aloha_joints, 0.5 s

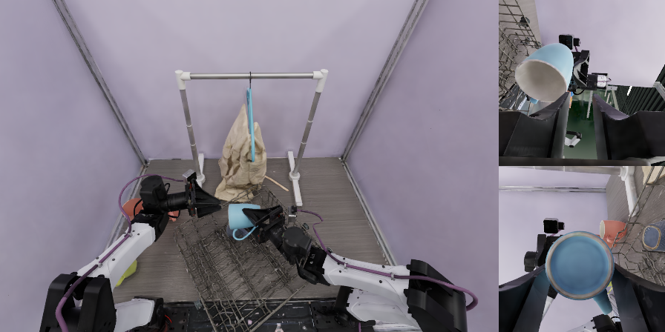R joints 54 68 27 36 22 89, 250 -2 233, 84 54 -8, -4 -9 -100, 76. L joints -7 75 45 23 71 -85, 269 100 291, 21 -98 -5, 5 -4 100, 32. Camera -90 10 851, 68 -3 -73, -4 -100 0
[-0.128, 1.306, 0.780, 0.398, 1.235, -1.482, 0.36, 0.948, 1.195, 0.476, 0.629, 0.390, 1.553, 0.85]

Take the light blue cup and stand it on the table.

[-0.129, 1.303, 0.778, 0.423, 1.269, -1.490, 0.36, 0.954, 1.183, 0.482, 0.691, 0.402, 1.568, 0.40]
